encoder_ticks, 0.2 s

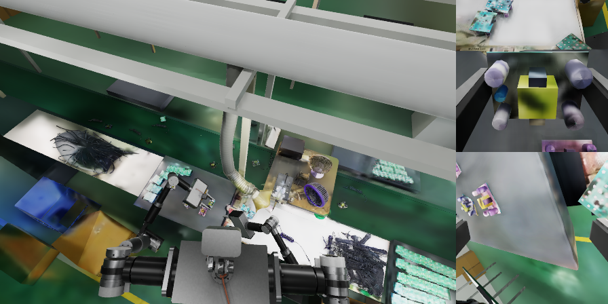R joints 105 -82 -121 -114 37 79 84, 316 2 127, 30 66 -69, -55 -47 -69, 73. L joints -108 -85 118 -107 -62 100 59, 410 108 153, -24 -71 -66, -95 33 -1, 51. Camera -94 -28 1434, 57 3 -82, 5 -100 0
3242,1111,669,752,2464,2950,3009,73,814,1077,3389,833,1344,3188,2716,51

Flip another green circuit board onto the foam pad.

3292,999,661,787,2323,3157,3123,72,751,1067,3471,841,1464,3238,2659,41
